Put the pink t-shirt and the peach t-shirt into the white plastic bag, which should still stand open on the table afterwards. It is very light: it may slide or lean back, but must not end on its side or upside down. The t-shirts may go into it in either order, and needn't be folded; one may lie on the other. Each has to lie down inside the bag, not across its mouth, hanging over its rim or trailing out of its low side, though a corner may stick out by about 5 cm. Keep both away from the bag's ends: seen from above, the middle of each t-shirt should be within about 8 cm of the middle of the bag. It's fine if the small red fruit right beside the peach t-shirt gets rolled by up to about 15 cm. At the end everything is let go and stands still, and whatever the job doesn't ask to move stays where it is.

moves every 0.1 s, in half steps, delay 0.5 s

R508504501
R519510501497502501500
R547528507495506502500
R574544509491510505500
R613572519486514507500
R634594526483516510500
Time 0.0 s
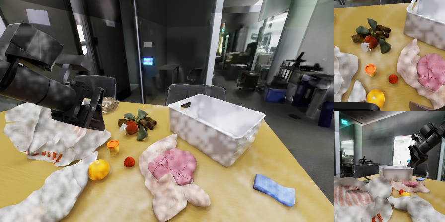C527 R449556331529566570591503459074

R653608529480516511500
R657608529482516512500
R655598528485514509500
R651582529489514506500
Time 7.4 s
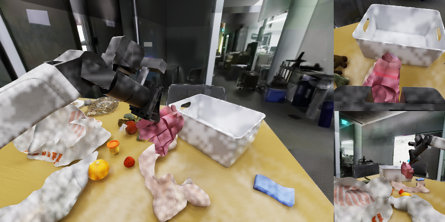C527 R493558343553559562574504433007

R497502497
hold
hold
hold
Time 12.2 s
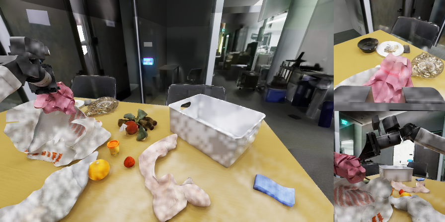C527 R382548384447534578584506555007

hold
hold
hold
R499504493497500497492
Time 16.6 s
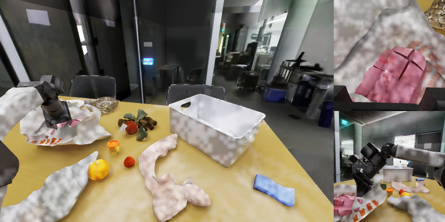C527 R381590384459573554583504556037

R593348459535548495507
R627400445517540481508
R653446436502532470500
R679492425483526463500
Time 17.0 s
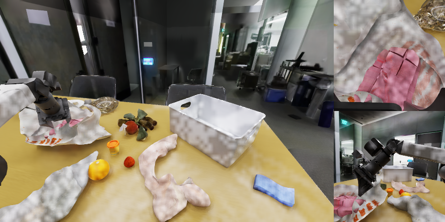C527 R383582381465570563588503547059

R683516416475516457500
R678534408468508458500
R668542404464502461500
R661554407460498466500
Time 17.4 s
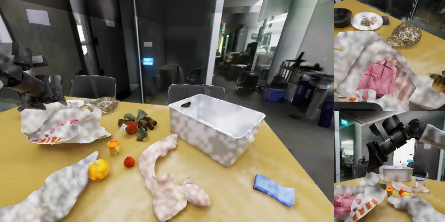C527 R394558373480556580596494528072

R652562412458494471500
R644574415455492479500
R638580419454490485500
R633588426453490489500
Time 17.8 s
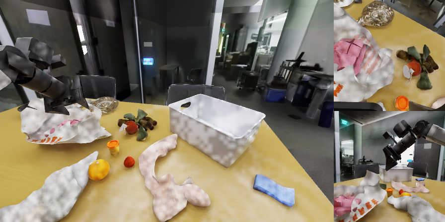C527 R419559364499564576596481518072

R633600432451490492500
R627608440450490494500
R624608442450490496500
R605588451458490496500
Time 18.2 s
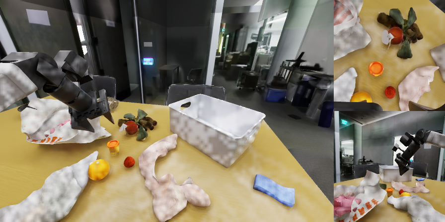C527 R449569349514580559593470518072

R589568457466490494500
R560542471478492495500
R541528480484492497500
R522516488490494498500
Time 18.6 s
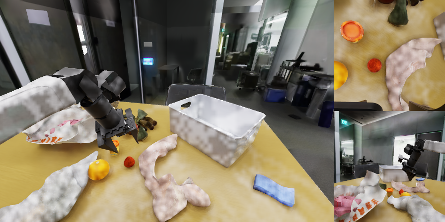C527 R471582339518590539593471525072

R514514493492496499500
R510510496494498500500
R510510496
R510510496
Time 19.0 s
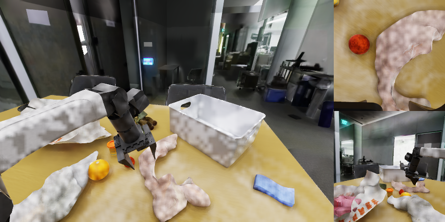C527 R483592333518595525592474530072

R510510498
R508508497
R507502499
R504494500
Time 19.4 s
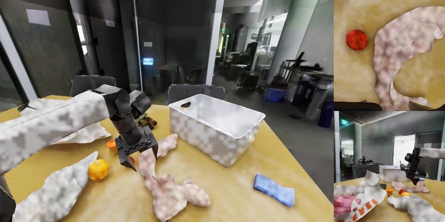C527 R485593332519595523591474532072

R504492502
R501494503
hold
hold
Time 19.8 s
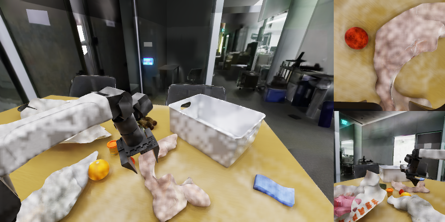C527 R485595332518596521591476534072

hold
R499506502
R501514503498500504500
R502532505495502507500
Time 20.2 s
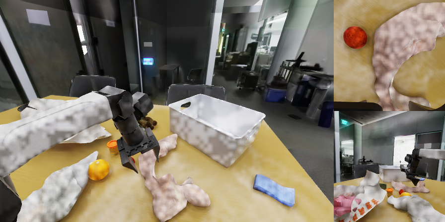C527 R486594332518596521591475534072

R501550507491502511500
R501568509488502514500
R500576511485502515500
R497566507487504516500
R496556505490504513500
R495534502494504510500
R495520502497504507500
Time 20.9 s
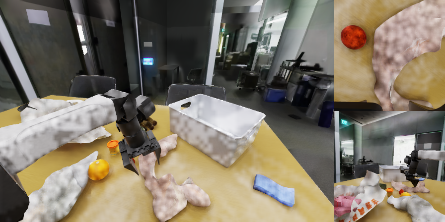C527 R487599332516597518592479534072

R495514502500502506460
R495514502500502504460
R495514502500502504460
R495516502501504503462
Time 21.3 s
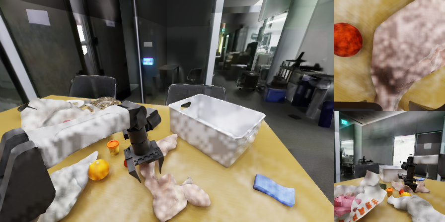C527 R487610333510599509593488536072

R495518502500504504466
R495518502502502505466
R494520504502502505466
R492520503
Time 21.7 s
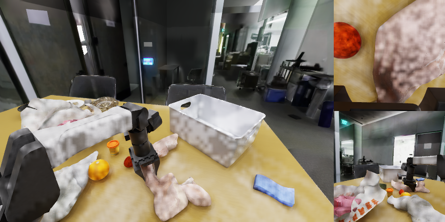C527 R487611333509599507593489536036

R492520503
R492520503
R492512503503502503490
R492504503506502500490
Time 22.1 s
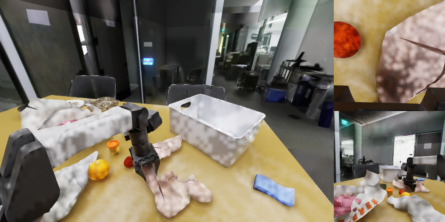C527 R487611333509599507593489536034

R492476503513502495490
R492450503520502489490
R493410501530502480485
R494364504543504470492
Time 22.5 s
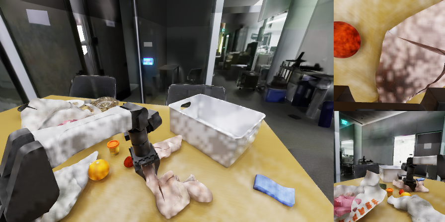C527 R487611333509599507593489536034

R498318506555504458492
R499298508561504452492
R498300506560504451492
R498312506557504452492
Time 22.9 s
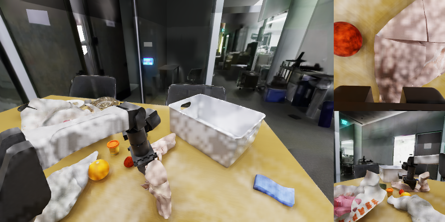C527 R487609333511599511593486535008

R491320511553502455492
R485318515556500454492
R475314522555496456492
R467310523557494457492
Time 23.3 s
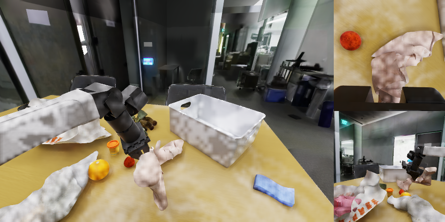C527 R486584332528589535588461527008

R465328522553492462492
R465352516546494467492
R475390509534496475492
R482416506527498481492
